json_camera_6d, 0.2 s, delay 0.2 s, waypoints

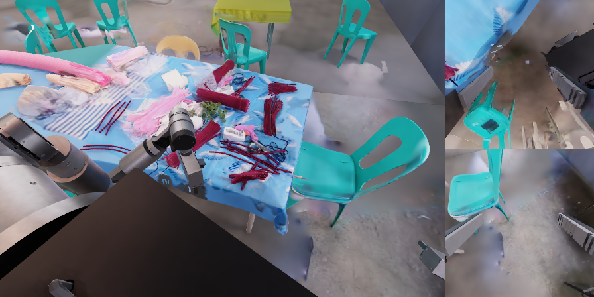R 653 315 635, 43 -1 90, 82 44 -38, 92. L -111 123 765, -1 65 76, 41 70 -59, 71. Base. Head 36 50. Camera 760, -1 -65 -76
{"right": {"position": [0.653, 0.315, 0.635], "rotation": [0.390, -0.899, -0.199, 0.816, 0.437, -0.379], "gripper": 0.092}, "left": {"position": [-0.111, 0.123, 0.765], "rotation": [0.912, -0.308, 0.271, 0.410, 0.695, -0.590], "gripper": 0.071}, "base": [0.000, 0.000, 0.000], "head": [0.620, 0.868]}

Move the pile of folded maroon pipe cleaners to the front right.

{"right": {"position": [0.653, 0.315, 0.634], "rotation": [0.388, -0.900, -0.198, 0.816, 0.435, -0.381], "gripper": 0.092}, "left": {"position": [-0.111, 0.122, 0.766], "rotation": [0.912, -0.308, 0.272, 0.411, 0.695, -0.590], "gripper": 0.070}, "base": [0.020, -0.001, -0.039], "head": [0.618, 0.867]}
